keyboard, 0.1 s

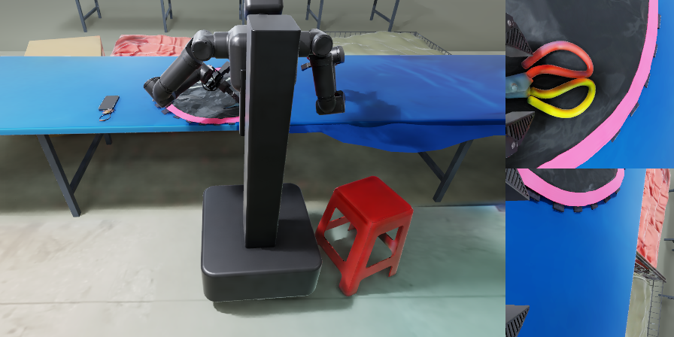R 352 720 1852, -28 56 78, 94 -2 35, 108. L -60 850 1692, 56 75 34, 50 1 -87, 64. Camera 894, 2 62 78, 100 -3 0

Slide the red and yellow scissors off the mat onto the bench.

L> f2 w1 x2
